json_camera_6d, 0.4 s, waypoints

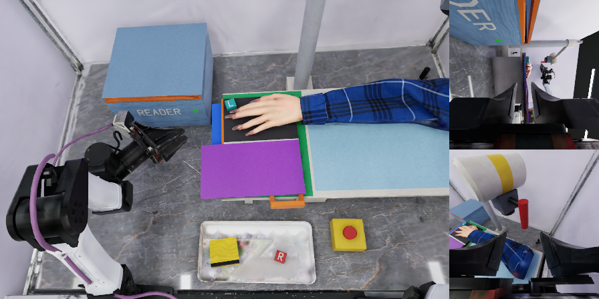R 505 -206 562, -43 -79 44, 90 -40 15, 80. L -111 -35 808, 74 -64 23, -9 -43 -90, 31. Camera 835, -10 -44 -89
{"right": {"position": [0.505, -0.206, 0.562], "rotation": [-0.058, -0.461, -0.886, 0.902, -0.405, 0.152], "gripper": 0.080}, "left": {"position": [-0.111, -0.035, 0.808], "rotation": [-0.670, -0.640, 0.376, -0.094, -0.430, -0.898], "gripper": 0.031}}

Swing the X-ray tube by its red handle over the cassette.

{"right": {"position": [0.505, -0.212, 0.564], "rotation": [-0.104, -0.424, -0.900, 0.893, -0.439, 0.103], "gripper": 0.081}, "left": {"position": [-0.111, -0.035, 0.808], "rotation": [-0.669, -0.640, 0.377, -0.095, -0.430, -0.898], "gripper": 0.032}}
